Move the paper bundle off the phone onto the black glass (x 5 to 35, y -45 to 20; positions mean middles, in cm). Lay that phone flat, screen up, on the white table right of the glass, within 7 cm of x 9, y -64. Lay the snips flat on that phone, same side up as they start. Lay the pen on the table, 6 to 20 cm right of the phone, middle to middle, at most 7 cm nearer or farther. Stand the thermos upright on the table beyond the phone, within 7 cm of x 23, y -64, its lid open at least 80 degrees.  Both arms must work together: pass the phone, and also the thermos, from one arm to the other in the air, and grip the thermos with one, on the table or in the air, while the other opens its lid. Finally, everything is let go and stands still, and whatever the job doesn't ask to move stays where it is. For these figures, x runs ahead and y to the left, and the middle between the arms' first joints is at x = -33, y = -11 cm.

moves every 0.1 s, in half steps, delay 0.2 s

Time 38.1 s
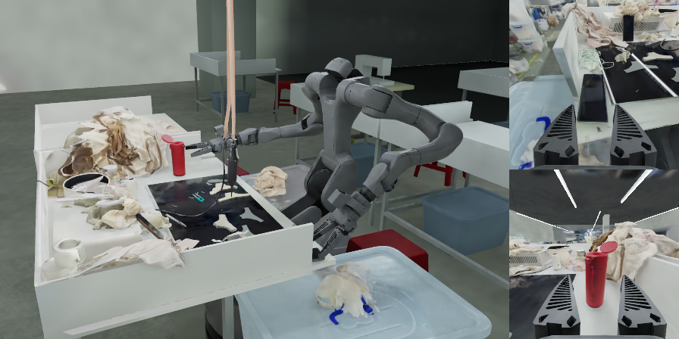C520 R417677786407511464464501593119e580653804 L551709585435574482471498596095e680611638

L493506492
L493506492
L493506492
L495502493
L497500493
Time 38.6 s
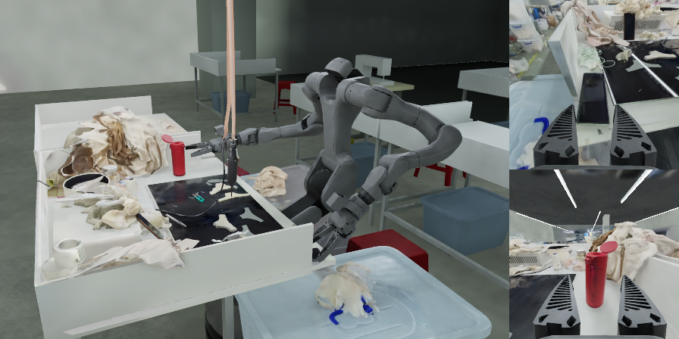C520 R417677786407511464464501593119e580653804 L550711585435574482471498596095e679612637

L497500493498500500460
L499498494500500500460
L499498496500500500460
L501500496500500500460
L500500498500500500460
